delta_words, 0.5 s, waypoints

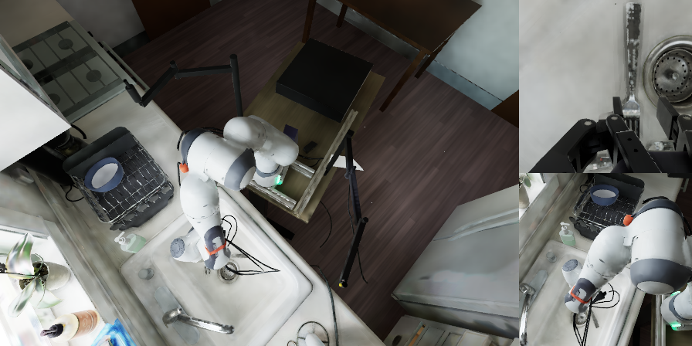R -190 1232 107, 29 96 2, 2 2 -100, 39. Camera 1131, 0 92 39, 100 0 0

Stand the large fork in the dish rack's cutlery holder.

R right 19 down 72 near 1 tipnear 1 cw 1 tipright 1 open 1
